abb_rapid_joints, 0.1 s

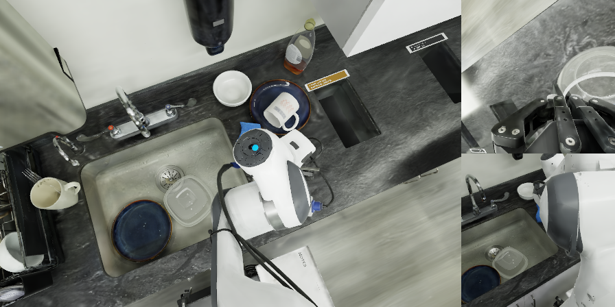R joints -16 1 -14 -130 -33 133 20, 430 -332 156, -12 -40 -91, 45 80 -41, 5. Camera 359 -116 884, 26 -10 -96, -36 -93 0
MoveAbsJ [-15.5,1.3,-14.1,-130.5,-32.6,132.6,19.7], vmax, fine, tool0;
g_MoveTo 4.6;

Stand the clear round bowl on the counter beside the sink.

MoveAbsJ [-17.8,1.6,-16.4,-132.3,-35.2,138.1,17.4], vmax, fine, tool0;
g_MoveTo 0.0;
